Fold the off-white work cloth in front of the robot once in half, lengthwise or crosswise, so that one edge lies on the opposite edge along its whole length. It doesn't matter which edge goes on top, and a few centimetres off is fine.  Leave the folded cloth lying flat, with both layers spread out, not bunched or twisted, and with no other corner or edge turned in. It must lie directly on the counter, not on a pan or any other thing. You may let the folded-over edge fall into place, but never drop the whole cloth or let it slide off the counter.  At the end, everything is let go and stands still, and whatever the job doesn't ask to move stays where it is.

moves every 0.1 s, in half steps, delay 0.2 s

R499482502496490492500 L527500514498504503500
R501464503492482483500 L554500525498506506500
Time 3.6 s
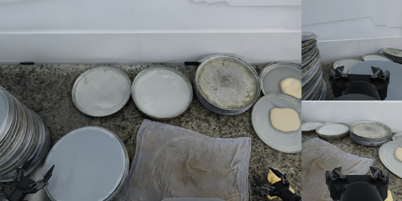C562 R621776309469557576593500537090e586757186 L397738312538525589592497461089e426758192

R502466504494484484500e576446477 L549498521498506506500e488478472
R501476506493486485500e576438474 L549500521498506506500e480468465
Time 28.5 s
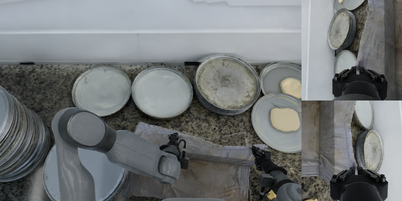C562 R614766333494565575509425566010e638684191 L529760345525570567492570429010e451644310

R498500467498500499500 L494506459489500502500e514474483
R498502467 L494506462491500503500e518470481
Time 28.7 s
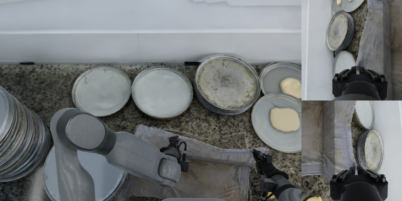C562 R613765329494565575510425566010e635683187 L529759341526571565491569428010e452641308

R498502472497500501500 L494506469493502503500
R499502477 L495506472493502503500
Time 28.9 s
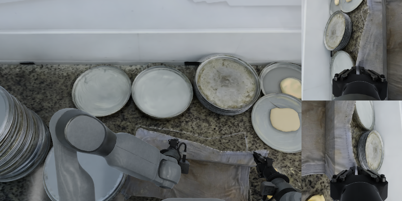C562 R613765327494566575509425566010e634682184 L529759339525573563492566426010e452639307

R500500483 L494506477494500501500
R499500487e488504482 L495504479494500501500e508484488
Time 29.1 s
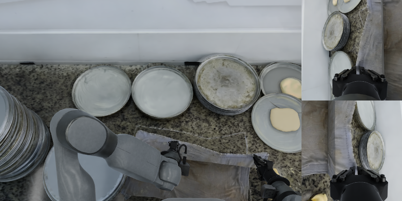C562 R613765323494566575510426567010e632681182 L529759336525575561491565424010e454637306

R499500487e489504485 L495506482e511482488
R500500490 L496506485
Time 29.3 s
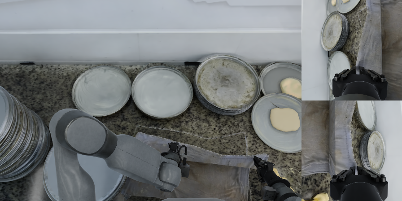C562 R613765322494567574510426567010e631681180 L529759334525576560491564423010e454636305

R500500490 L494508484496500502500
R498502489500498500500 L492506483493502503500
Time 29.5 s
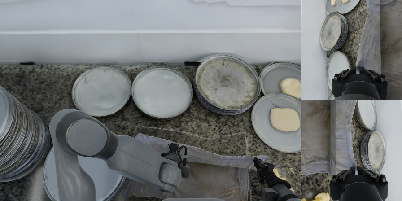C562 R613765321494567574510426567010e630681179 L529759333525576560491563423010e455635304

R498502492 L493504485
R501500496 L494504491
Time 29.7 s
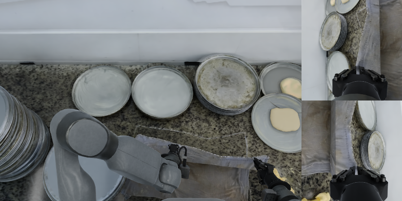C562 R613765320494566574509426567010e629681178 L529759332525577559491562422010e455634304

L496506492e508494496
L495506494e508494496
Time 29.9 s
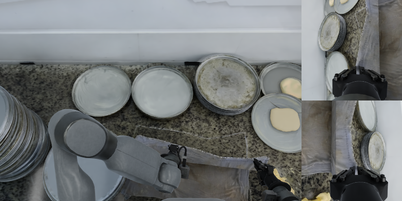C562 R612765319493566574509426567010e628680177 L528759331525578558490561422010e454634303

L495506494
L495506494
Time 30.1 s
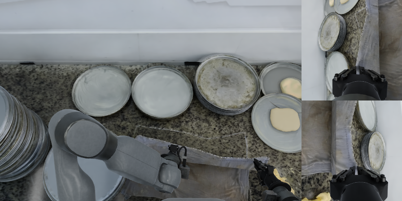C562 R612765319493566574509426567010e628680177 L529759331525578558490561422010e455634303

L496506495
L495504497
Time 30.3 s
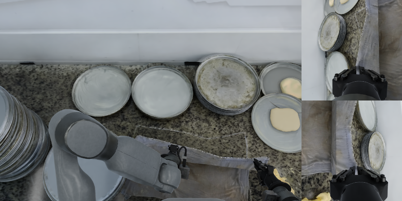C562 R612765319493567574509426567010e628680177 L528759331525578558490561422010e455633303

L497504498
hold
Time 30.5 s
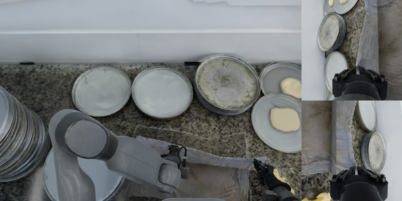C562 R612765319493567574509426567010e628680177 L528759331525578557490561422010e455633303

hold
hold
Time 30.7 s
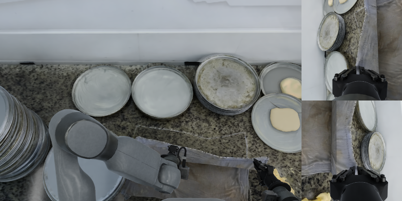C562 R612765319493567574509426567010e628680177 L528760330525578557490561421010e455633303

hold
R498510474497500501500 L496508473493498500500
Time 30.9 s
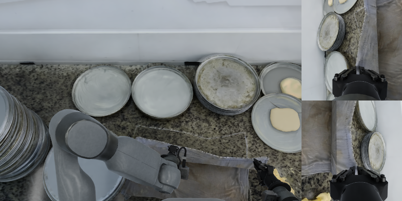C562 R612765319493567574509426567010e628680177 L528760330525578557490561421010e455633303

R495518451 L493516449486498503500
R495532436496502502500 L495528436482500502500
